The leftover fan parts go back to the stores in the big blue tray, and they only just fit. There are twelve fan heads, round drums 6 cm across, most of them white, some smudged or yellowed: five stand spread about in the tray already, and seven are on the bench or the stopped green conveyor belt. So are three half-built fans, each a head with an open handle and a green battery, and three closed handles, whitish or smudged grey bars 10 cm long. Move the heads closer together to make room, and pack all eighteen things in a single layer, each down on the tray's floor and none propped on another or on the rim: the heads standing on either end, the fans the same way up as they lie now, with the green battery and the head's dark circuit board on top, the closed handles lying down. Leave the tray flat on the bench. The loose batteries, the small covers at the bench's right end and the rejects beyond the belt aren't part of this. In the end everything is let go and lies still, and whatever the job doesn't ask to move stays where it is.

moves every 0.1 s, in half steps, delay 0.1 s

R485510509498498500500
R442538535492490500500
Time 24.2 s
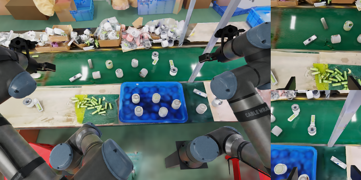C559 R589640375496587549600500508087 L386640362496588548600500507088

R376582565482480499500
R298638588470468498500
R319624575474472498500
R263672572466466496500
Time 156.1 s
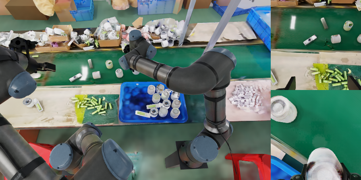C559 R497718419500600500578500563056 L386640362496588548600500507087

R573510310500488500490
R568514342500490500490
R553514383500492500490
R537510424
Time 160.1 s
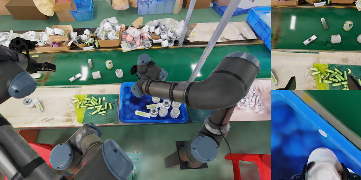C559 R508733392500600500573500568056 L386640362496588548600500507087

R502512498
R502510500
R502508500
R502506500
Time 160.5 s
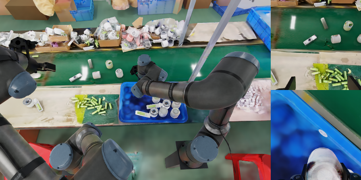C559 R508734392500600500573500568056 L386640362496588548600500507087

R502504500
hold
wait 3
R500500500500500500515
R500500500500500500515
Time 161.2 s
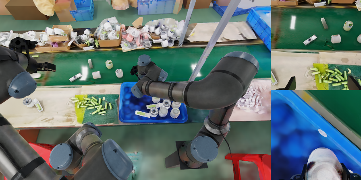C559 R508734392500600500573500568056 L386640362496588548600500507087

R498486500500500500515
R498474500500500500515
R498462500500500500515
R498452500
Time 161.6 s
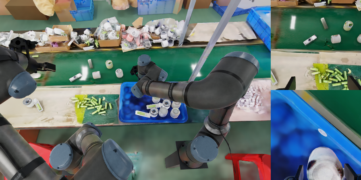C559 R508733392500600500573500568071 L386640362496588548600500507087

R498454500
R498464500
R498476500
R498484500
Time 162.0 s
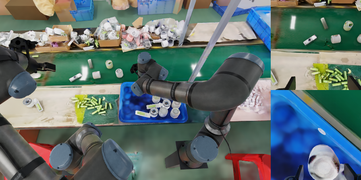C559 R508729392500600500573500568071 L386640362496588548600500507087

R498490500
R498494500
R498496500
R498496500
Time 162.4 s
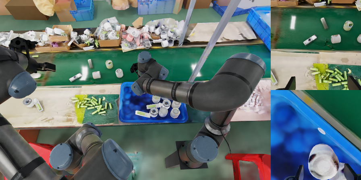C559 R508728391500600500573500568071 L386640362496588548600500507087

hold
hold
hold
hold
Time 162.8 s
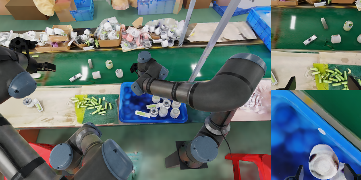C559 R508727391500600500573500568071 L386640362496588548600500507087

hold
R516496503
R557484511
R621464519500504500500
R699444522500506500500
R772424512500510500500
R732438504500508500500
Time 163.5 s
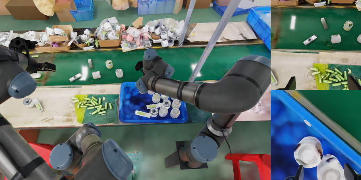C559 R524722394500600500574500567071 L386640362496588548600500507087

R776430480500510500500
R704450476500506500500
R751444449500508500500
R691460453500506500500
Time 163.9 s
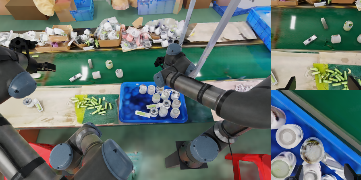C559 R553714393500600500577500564071 L386640362496588548600500507087

R739452418500510500500
R770450380500512500500
R721462393500510500500
R735464358500510500500
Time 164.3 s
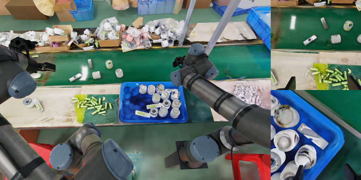C559 R582708383500600501579500561071 L386640362496588548600500507087

R665476388500508500500
R673478358498508500500
R668482338498508500500
R661488325498508500500
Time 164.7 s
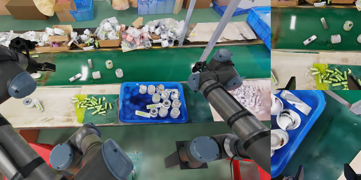C559 R604705368500600500581500558071 L386640362496588548600500507087

R638492332500508500500
R602498364500506500500
R564500406
R536502442
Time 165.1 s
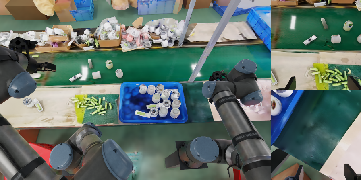C559 R620703349500600500583500556071 L386640362496588548600500507087

R518502469
R509502485
R504502492
R502502496
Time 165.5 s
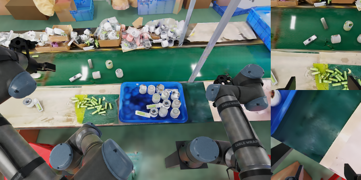C559 R622703346500600500583500555071 L386640362496588548600500507087

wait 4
L498500504
L491500515498498498500
L478500533494498494500
L464500558490496491500
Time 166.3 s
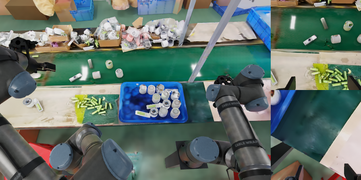C559 R622704345500600500583500555071 L385640363496588548600500508087

L451506585487494489500
L441516615483490487500
L433532644479488485500
L431552676475486482500
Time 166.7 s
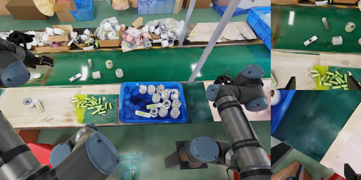C559 R622704346500600500583500555071 L379641373500591542599495511087

L436580705473486484500
L444610729471484484500
L461596682477488489500
L476622695477488491500
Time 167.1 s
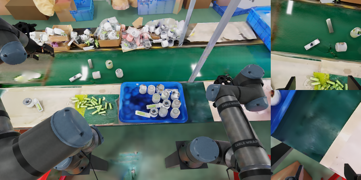C559 R622704346500600500583500555071 L371650397504595532598490518087

L492650708474488492500
L498626666478490495500
L513658683476488497500
L531688692474488498500
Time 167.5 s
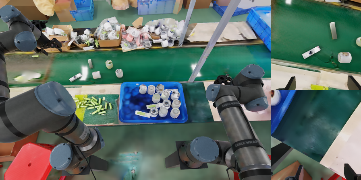C559 R622704346500600500583500555071 L370665419506597523597489523087

L531658654480490501500
L546688663478490501500
L562710662478490503500
L555672625484492503500
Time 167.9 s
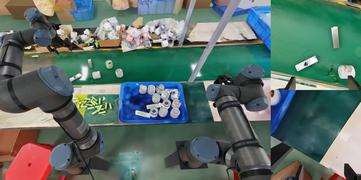C559 R622704346500600500583500555071 L374686439505599514596491528087

L569694626482490505500
L577702617484490505500
L584712609482490505500
L586708597484492505500
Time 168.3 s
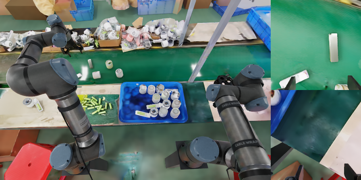C559 R622704346500600500583500555071 L382710454503600507594495533087

L578682577486494505500
L561640556490496505500
L540592534494498504500
L523554519
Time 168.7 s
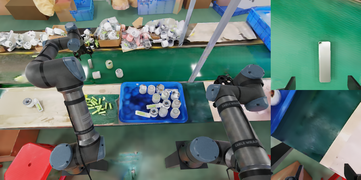C559 R622704346500600500583500555071 L391730463501600501594499535087

L511528511
L506514504
L504508502
L502504502
